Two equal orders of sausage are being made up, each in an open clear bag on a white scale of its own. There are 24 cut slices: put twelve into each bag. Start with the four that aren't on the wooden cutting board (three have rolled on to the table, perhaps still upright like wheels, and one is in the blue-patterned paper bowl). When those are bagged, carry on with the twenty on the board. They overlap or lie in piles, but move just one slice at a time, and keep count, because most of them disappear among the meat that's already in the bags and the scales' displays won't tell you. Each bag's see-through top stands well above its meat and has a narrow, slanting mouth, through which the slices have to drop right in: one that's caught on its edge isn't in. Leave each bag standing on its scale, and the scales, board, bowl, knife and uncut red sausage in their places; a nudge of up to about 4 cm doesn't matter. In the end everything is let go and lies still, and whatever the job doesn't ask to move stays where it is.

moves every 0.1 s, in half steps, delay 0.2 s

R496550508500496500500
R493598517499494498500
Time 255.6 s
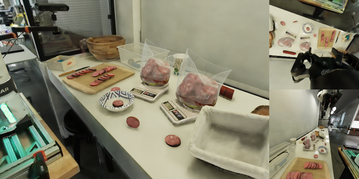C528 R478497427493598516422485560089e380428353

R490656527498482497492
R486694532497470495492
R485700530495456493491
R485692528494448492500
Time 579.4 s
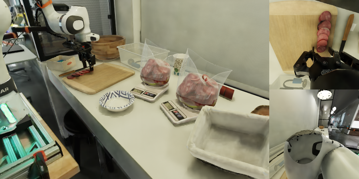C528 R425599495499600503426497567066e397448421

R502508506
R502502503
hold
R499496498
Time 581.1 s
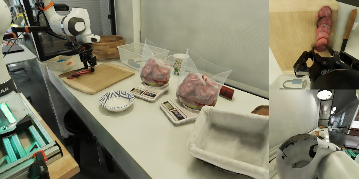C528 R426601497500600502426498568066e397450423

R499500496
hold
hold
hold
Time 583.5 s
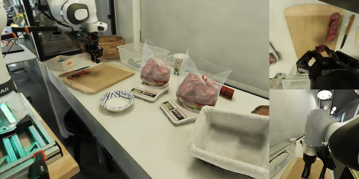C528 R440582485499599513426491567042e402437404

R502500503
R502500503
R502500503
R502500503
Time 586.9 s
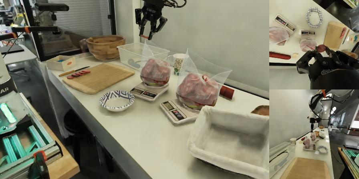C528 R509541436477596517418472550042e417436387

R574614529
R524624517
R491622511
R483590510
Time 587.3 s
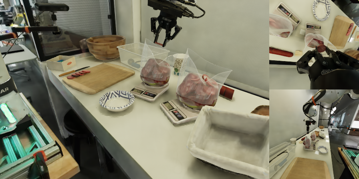C528 R525553443475596514418472550042e432449399

R481562508
R491522501501504494490
R500498497503504493490
R505492494503504493514
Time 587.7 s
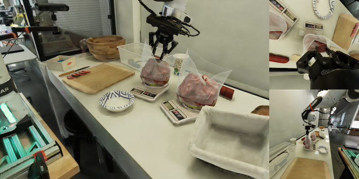C528 R523566445474596513418471549042e435454403

R505492494503504493512
R504494492501504494512
R501498492502504496505
R501500492502504496500
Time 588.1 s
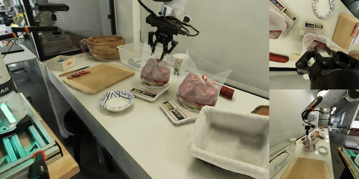C528 R523566445474596513418471549051e435454403

R501500492
R501500492
R498498494
R496498498
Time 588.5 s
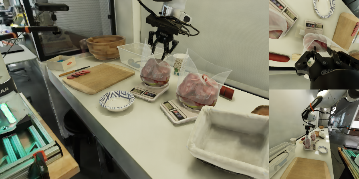C528 R523566445475596514418472550054e435453402

R496498501
hold
hold
hold
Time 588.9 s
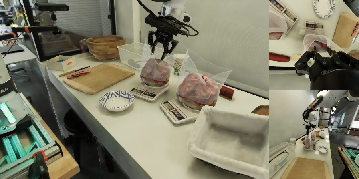C528 R523565444476596515418472550054e434452401

R503502498
R503502498
R503502498
R503502498
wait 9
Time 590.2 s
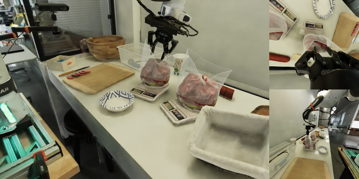C528 R523565444476596515418472550054e434452401

hold
hold
hold
hold
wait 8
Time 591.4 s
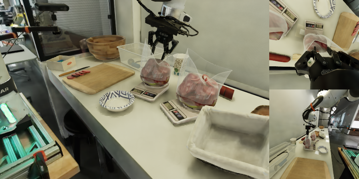C528 R523565444476596515418472550054e434452401

R510450490
R522402482
R509366481
R489348481
R422384494
R361430508
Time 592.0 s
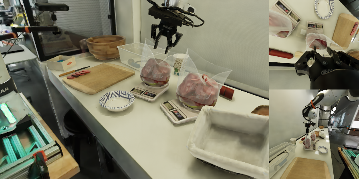C528 R527555443477596514418474550054e433450399

R300484519501502502500
R259518526500504500500
R257554530501508494500
R265574531503510493500
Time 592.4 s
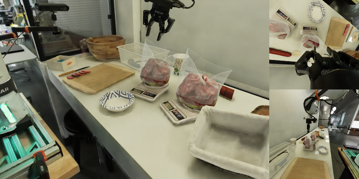C528 R514544445477597513418474552054e424441394

R284586530501512492500
R300592529501512492500
R314588535500514490506
R324584541502514489506
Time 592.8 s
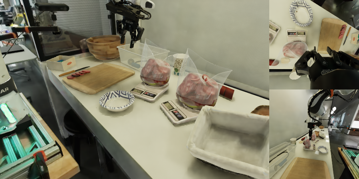C528 R484555454481597513420477556054e410433388

R333578552502514489507
R338576558502514489500
R344574566501514492505
R354578574501516492500
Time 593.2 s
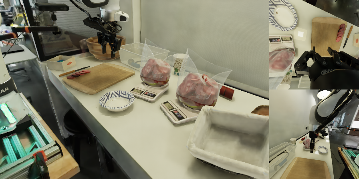C528 R460569463487598512422483561062e404432389

R364584581501514494500
R373588587500512497500
R389586586499508498500
R403580588500506500500
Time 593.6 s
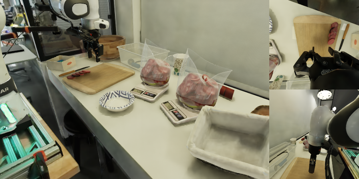C528 R438579477493599513425486565066e400434397

R435562571
R458546554
R491524521
R512504496
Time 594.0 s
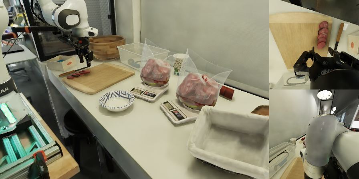C528 R423589490493599512426487565066e399439409

R515496487
R513492484
R507494483
R504494485
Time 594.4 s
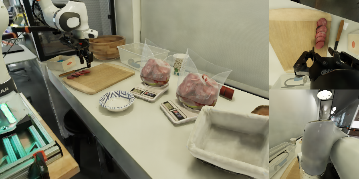C528 R422591492493599512426487566066e399442413

R501494484
R501494484
R501494484
R500494486
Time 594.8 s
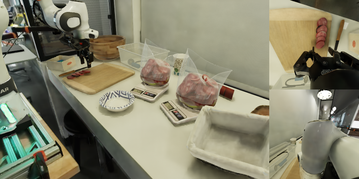C528 R423591492493599513427486567066e399442413

R498494487
R496494491
R495496493
R496498498
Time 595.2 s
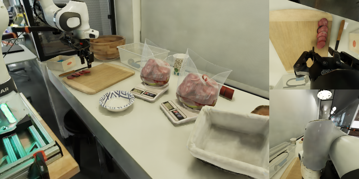C528 R424591491493599513427486567066e399441412

hold
hold
hold
hold
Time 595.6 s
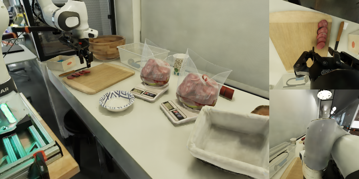C528 R423590490493599513427486567066e398441411

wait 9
R497518507496500498500
R495532511492500499500
R493544515486500498500
R493552517482500498500
R496550515479502498500
R499546513479502498500
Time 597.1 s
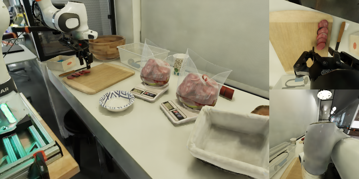C528 R422593490494599511426488566066e398442414

R502534510482502498500
R505524507484502499500
R505514504489502498500
R504508499492504499500
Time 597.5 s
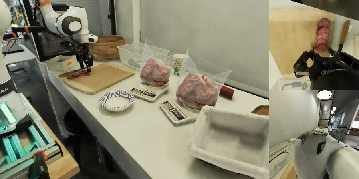C528 R421599492495600504426493566066e397446419

R503504498492504499500
R500502497493502500500
R500502497493502500500
R500502497493502500500
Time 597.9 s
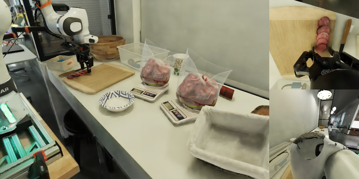C528 R421600492495600503426495567066e396448421

R502502499494502499500
hold
R501504502497502500460
R500502500498502501460
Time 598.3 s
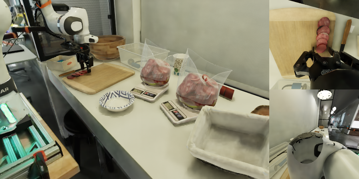C528 R422600492495600500426496567066e396448421

R503484498503500500460
R505466494507500500460
R529440475516500501460
R550414457524500503460
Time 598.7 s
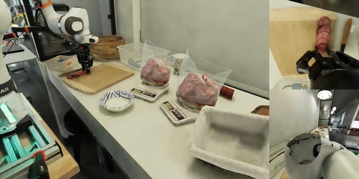C528 R422600492495600499427497568044e397448421

R567402436524498503460
R574398421520498503490
R552414429514496502490
R530432442510496503490
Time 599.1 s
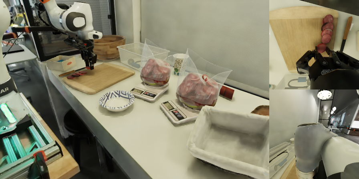C528 R431592489495600505428493569044e399443415

R504456458507496503490
R492474471504494502490
R488486479504494502490
R489490481504494502490
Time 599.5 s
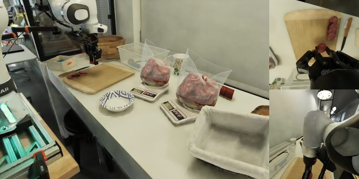C528 R438584483495599509428490569044e401438406

R490490483504494502490
R490488485504496502490
R492488489
R494488492
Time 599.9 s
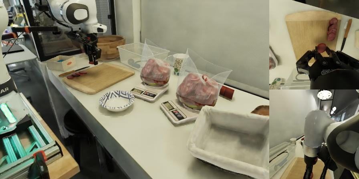C528 R437584482495599509427490568044e401437405

R498492497
hold
hold
R501504504
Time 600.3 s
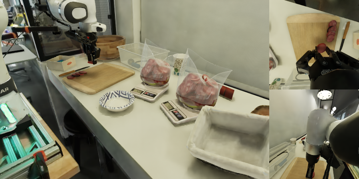C528 R436582480494599510427488567044e400436402

R501506504
R502504503
R502504503
R504504502
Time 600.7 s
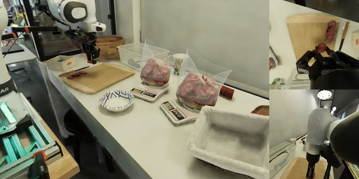C528 R436582480493599510427488567044e400436402

R504506502
R502506503
R501506502
R501504502
R501504502
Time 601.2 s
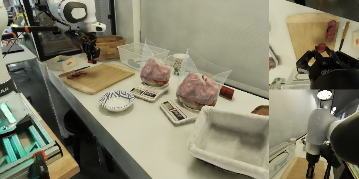C528 R436582481494599511427488567044e400436402

hold
hold
R501498504
R501498504
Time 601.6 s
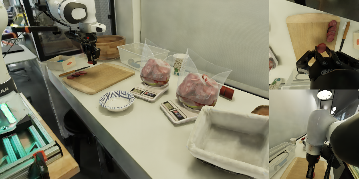C528 R436583480494599510427488567044e400436402

R501498504
R520482456
R541466410500498500490
R567446352501496502490
R580426311502492506490
R582412305504488509490
R578408315504484512490
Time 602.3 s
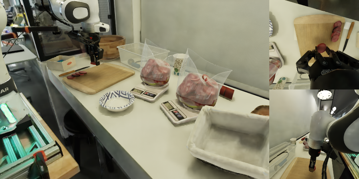C528 R444581471494599511427489568044e401434397

R580406343506482513490
R586410366506480513490
R601416390505480514490
R617418410505480514490
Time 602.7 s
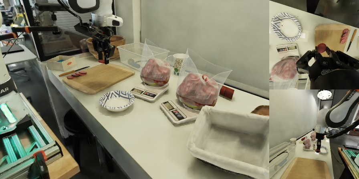C528 R459571448490599512426485565044e401429380

R637420438502480513490
R651424457501480512490
R659434486499482513490
R667444507498484511490
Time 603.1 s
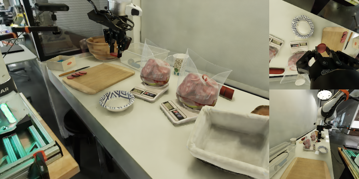C528 R479557433484597516422477559044e402428373

R666456527497488510490
R666464537494490509490
R652482542493492507490
R642496545495492506490
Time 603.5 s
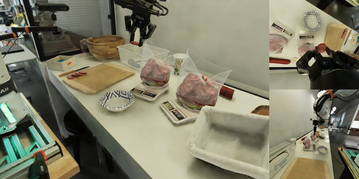C528 R502546433481596518420474554044e412433382

R624528544495492506490
R610552545496494505490
R575580533496494505490
R541596523496494505490
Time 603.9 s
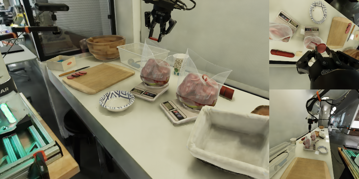C528 R521545439480597516420474554044e425442394

R500602514497496507490
R476600512
R475572510
R476546507
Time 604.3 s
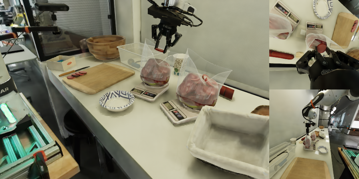C528 R526560443477596514420473553044e434452401

R486510500
R493488497
R497482495502498496514
R497482495503498498512
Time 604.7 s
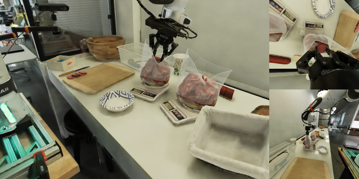C528 R524568445476596514420472553044e435454403

R494484495502498499512
R494486495502498499505
R493488493
R493488493
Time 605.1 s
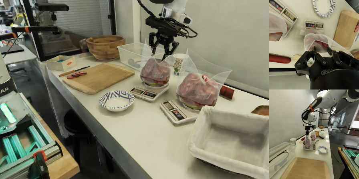C528 R524567445476596514420473553056e435454403

R493488493
R493492493
R494496495
R495500496
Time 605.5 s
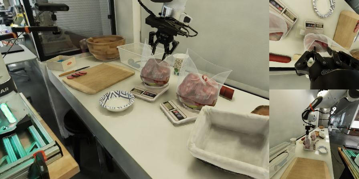C528 R524566445477596515420472553056e434453403

R498502497
R500504500
hold
hold
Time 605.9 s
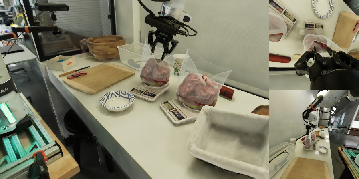C528 R523565444476596515420472552056e434452402

hold
hold
R503502498
R503502498
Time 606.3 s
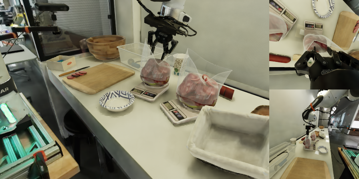C528 R523565444477596515419472552056e433452402

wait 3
R515452490
R525404480
R512366479
R491344484
R426384496
R367434506
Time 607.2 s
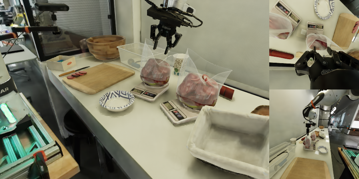C528 R526558442478597514418474552056e433451401

R306494517496506505500
R268534522496508501500
R268564524496510498500
R279580526497512495500
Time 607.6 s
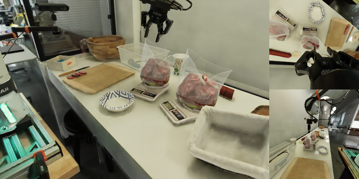C528 R512546443478597514419474552056e422440394

R297580528497514495500
R314578531495514493500
R328570541494516492505
R338566551493516490505
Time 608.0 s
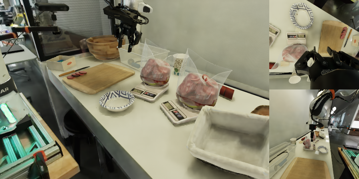C528 R482559450480597511420477555056e409433388

R345562561493516490506
R349562567494516492500
R358564576494516492505
R365568583495516493500
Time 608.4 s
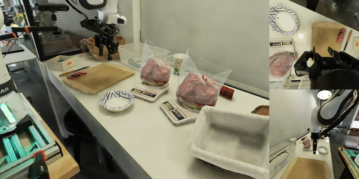C528 R460570457484598509422482560061e403431387

R374574592495514493500
R379578600495514496500
R391578602497512500500
R403574605498510501500
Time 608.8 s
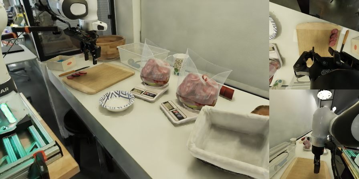C528 R435580471490599507424487563066e399433396

R431558590500510503500
R457544574500510503500
R490522544500510503500
R513504518500510503500
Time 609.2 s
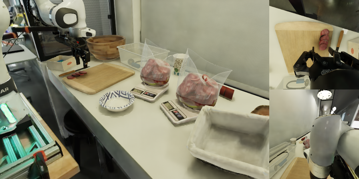C528 R419589483491599506424489564066e397438407

R516498508500510503500
R513494505500508503500
R507496507500508503500
R504496509501506504500
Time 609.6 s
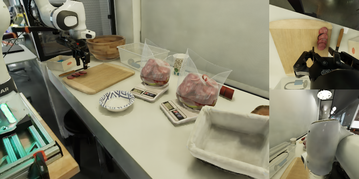C528 R419591485491599506424489565066e397440410

R503496508501506504500
R503496508501506504500
R501496509500506503500
R497498507
